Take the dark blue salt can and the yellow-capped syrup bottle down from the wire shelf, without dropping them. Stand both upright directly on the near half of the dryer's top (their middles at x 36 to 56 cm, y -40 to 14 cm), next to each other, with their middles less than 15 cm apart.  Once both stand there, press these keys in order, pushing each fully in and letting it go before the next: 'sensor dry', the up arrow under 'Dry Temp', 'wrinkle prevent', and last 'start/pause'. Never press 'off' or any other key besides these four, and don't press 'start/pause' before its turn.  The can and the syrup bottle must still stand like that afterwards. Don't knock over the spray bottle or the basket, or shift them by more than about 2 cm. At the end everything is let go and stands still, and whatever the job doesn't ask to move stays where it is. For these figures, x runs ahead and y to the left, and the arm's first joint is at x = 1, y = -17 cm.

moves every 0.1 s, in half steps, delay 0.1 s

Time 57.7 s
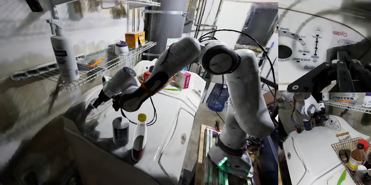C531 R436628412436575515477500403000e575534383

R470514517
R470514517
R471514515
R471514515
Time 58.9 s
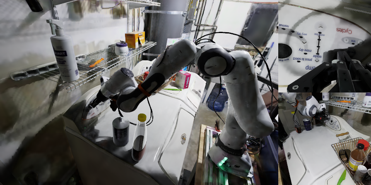C531 R432630415435574516476500403000e573537384

R492504500
R494504499
R510494492
R526484482
R543474479
R560466475
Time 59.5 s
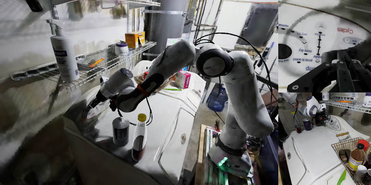C531 R432630415435574516476500403000e573537384

R566466504500502500500
R566472529500506500500
R560480548500508500500
R550488540
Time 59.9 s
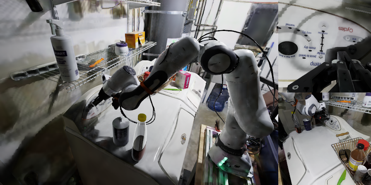C531 R436627417435574516475500403000e575534384

R530496526
R514502511
R510502500
R502504498
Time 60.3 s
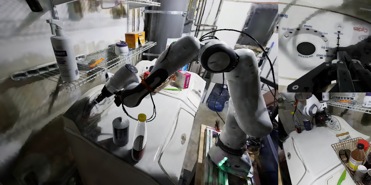C531 R438627423436575518472500404000e577533386

R498506500
R493508503
R489508504
R489506504
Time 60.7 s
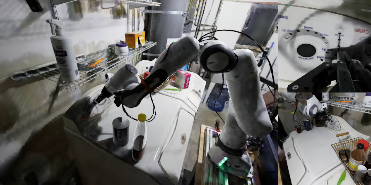C531 R438628423436575518472500404000e576534386

R489504504
R489502502
R489502502
R492502500
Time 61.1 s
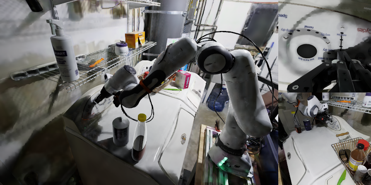C531 R436629424436575518472500404000e575536387

R492504500500502500500
R492504500
R492504500
R492504500
R492504500
R492504500
R492504500
R492504500
R492504500
R508494491
R523484484500500500500
R541476479
R559466477
R572470505500504500500
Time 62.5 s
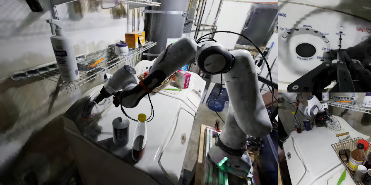C531 R436628423436575518473500404000e575535387

R581476534500510500500
R583484558500512500500
R584490575498514502500
R581494578498516502500
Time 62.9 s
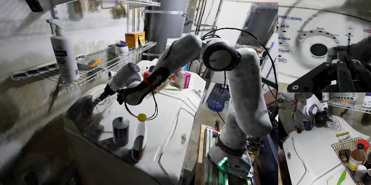C531 R443626429437575521469501405000e579532387

R575494575498514502500
R569494568500514502500
R564494561500512502500
R558494551500510502500
